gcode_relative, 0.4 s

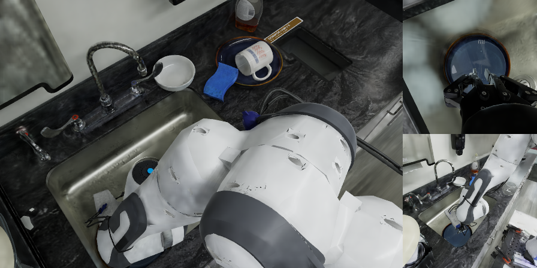R 480 175 -84, 9 24 -97, 94 -34 0, 29. Camera 173 177 855, 40 -31 -86, -62 -79 0

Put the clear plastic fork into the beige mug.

G91 G1 X3.5 Y2.2 Z-9.7 A0.0 B0.0 C-0.2 S30.2
